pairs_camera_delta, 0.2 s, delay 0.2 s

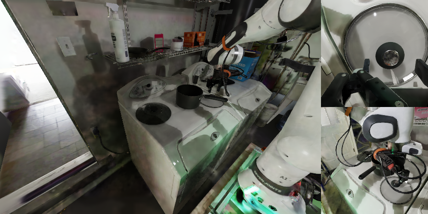R 401 -119 874, 0 82 58, -96 16 -22, 72. Camera 493, 1 -82 -58

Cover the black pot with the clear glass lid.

position x=-1 y=+24 z=+17 rotation rx=+0.0 ry=+0.1 rz=+0.6 grip=+7
